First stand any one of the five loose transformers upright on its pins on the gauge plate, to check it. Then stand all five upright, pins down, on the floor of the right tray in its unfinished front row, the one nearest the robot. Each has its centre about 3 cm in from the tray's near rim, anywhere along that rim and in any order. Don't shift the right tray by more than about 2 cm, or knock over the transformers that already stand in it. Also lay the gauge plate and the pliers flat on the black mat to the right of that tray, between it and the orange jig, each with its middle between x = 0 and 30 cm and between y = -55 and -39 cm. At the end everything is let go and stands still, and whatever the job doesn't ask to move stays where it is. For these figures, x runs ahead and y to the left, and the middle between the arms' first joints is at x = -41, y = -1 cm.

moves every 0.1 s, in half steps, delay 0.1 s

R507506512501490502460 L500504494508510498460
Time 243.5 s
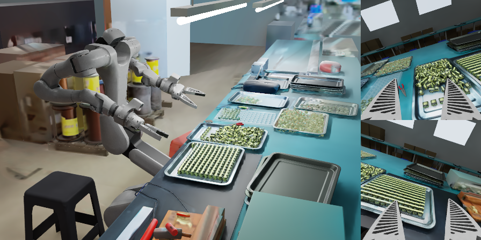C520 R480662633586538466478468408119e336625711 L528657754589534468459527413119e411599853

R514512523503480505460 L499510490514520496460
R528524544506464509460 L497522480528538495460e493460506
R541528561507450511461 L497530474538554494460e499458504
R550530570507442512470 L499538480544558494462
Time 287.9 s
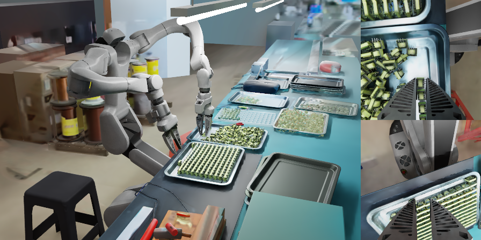C520 R496686655532595505563475574035e399600600 L529701734500600500409500541023e508548782

R531496537549542520500
R529498538549542522500
R527498538551542521500
R525502539549542522500
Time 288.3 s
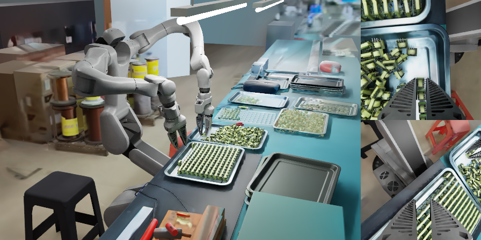C520 R501685664523592533585465539035e404600599 L529701734500600500409500541023e508548782

R521504540550540524500
R521506540550540526500
R519506540552540525500
R516508543552540525500
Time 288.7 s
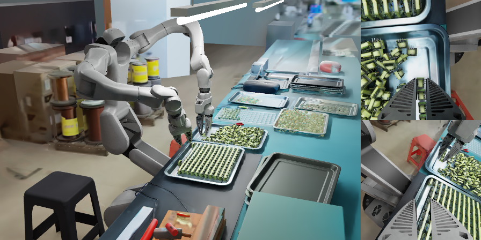C520 R506684672522578559596473500035e406603600 L529701734500600500409500541023e508548782

R511512543550540526500
R510512537543534522500
R506514531536528519500
R502512524524520514500
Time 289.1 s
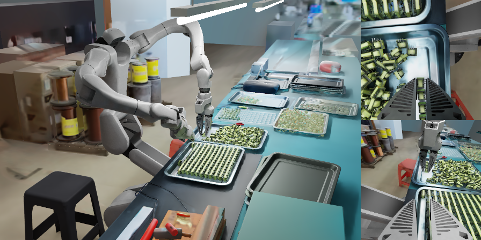C520 R510684680529559575595493470035e405607601 L529701734500600500409500541023e508548782

R498510517517512510500
R496506509510504506500
R495508503
R493504506
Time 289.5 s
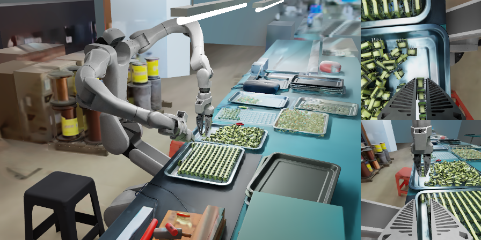C520 R510685681530555578593498464035e404609602 L529701734500600500409500541023e508548782

R493502506
R493504504
R495504503
R497502503
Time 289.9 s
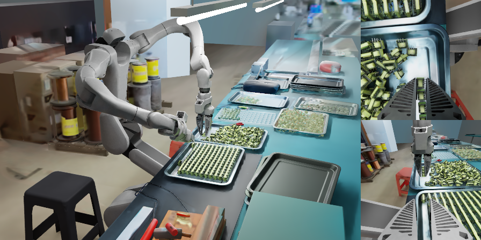C520 R510685681530555578594499465035e405609602 L529701734500600500409500541023e508548782

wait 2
L496494493
L493488483
L494490485502520501500
L496496493502538501500
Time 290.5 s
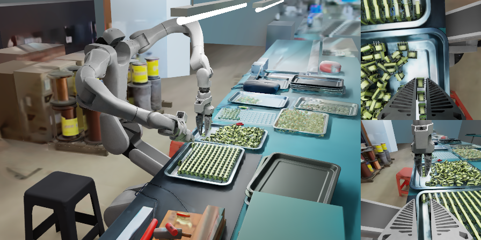C520 R510685682530555578594499465035e405609602 L528700732499600501410499543023e508547781

L496496493500554500500
L494496491498562501500
L490496492499566502500e497494503
L490496492501568502500e499498504
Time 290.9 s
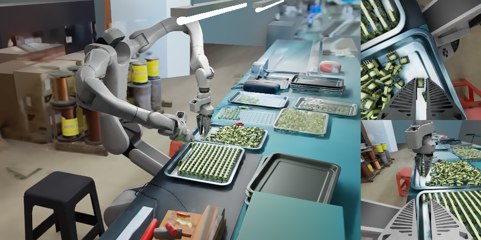C520 R510686682530555578594499465035e405609602 L527700732500600501438499578023e507545779

L491498496501566502500
L493498498500566500500
L495496497500566500500
L495496495501566502500
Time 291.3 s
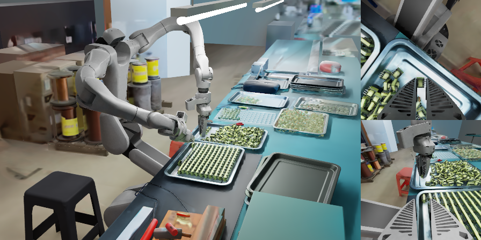C520 R510686682530555578594499465035e405609602 L526700732500600501481499598023e507545778

L495498497500564500500
L495500497500564500500e503506497
L496498499501554502500e504508499
L494500500501540502500
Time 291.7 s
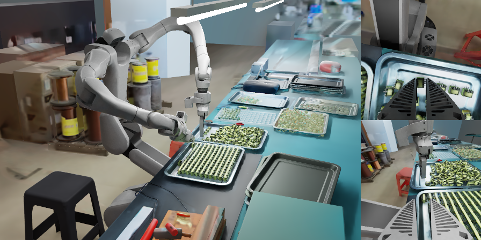C520 R510686682530555578594499465035e405609602 L527699731501600501524499597023e507545776

L496506501500524500500
L498512501502512499500
L501508502502504499514
L500502500500502500507
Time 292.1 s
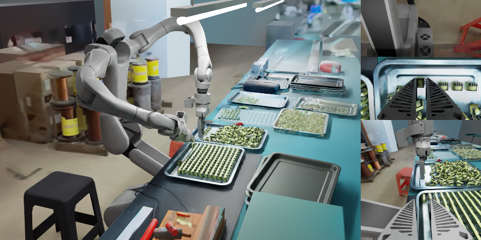C520 R510686682530555578594499465035e405609602 L526701731501600501534499594026e507546776

hold
hold
hold
hold
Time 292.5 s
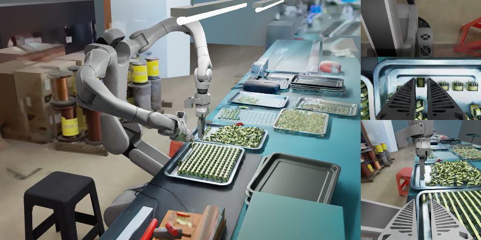C520 R510686682530555578594499465035e405609602 L526701731501600501534499594030e507546775

R507502519500500500505
R514504538500500500505
R530510575 L502484501
R542514603 L502470499
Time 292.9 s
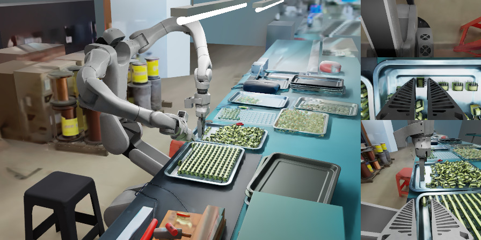C520 R513687689530555578593499464039e410611603 L526700731501600501535499594030e507545776

R545514622 L510454514
R547512628 L514446529
R543508615 L525458547
R537508600 L531472556500502500500
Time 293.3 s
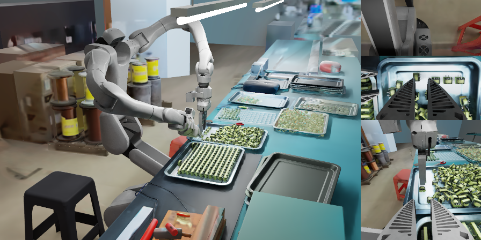C520 R521690712529555578594500465039e422616607 L529692737500600501535499594030e504542781

R529506569 L528484544e498504546
R521502546 L520488528e500508537
R515498519e509516512 L507496512
R510496506e500512506 L503500505
